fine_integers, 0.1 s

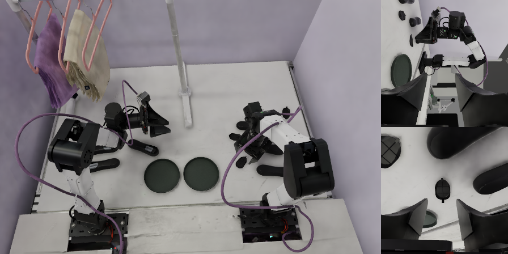R 225 -251 46, 4 -3 -100, -70 -72 -1, 55. L 312 51 167, 8 -100 1, 0 1 100, 55. Camera -166 -26 967, 50 -1 -86, -5 -100 -1
22510,-25055,4629,29017,-11772,783,5477,31170,5103,16652,15601,633,588,5531

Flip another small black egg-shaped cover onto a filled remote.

22457,-25152,4585,29015,-11667,832,5557,31182,5118,16679,15600,630,592,5570
